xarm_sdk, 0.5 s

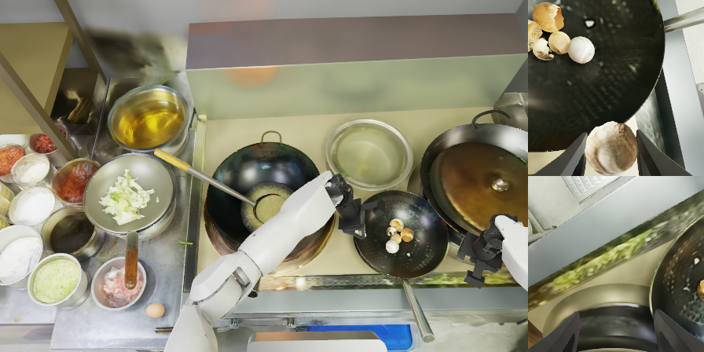R 454 -502 207, -5 -5 -100, 49 87 -7, 57. L 572 -214 154, -32 -49 -81, -95 19 26, 39. Camera 73 54 1372, 50 2 -87, 0 -100 -2
right.set_servo_cartesian([454.2, -502.3, 207.1, -175.9, -0.9, 150.4])
right.set_gripper_position(542)
left.set_servo_cartesian([571.7, -214.3, 154.3, 162.2, -31.8, -91.7])
left.set_gripper_position(365)

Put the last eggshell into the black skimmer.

right.set_servo_cartesian([454.3, -502.4, 207.3, -175.9, -0.9, 150.4])
left.set_servo_cartesian([588.5, -280.4, 63.4, 177.0, -29.1, -89.2])
left.set_gripper_position(340)
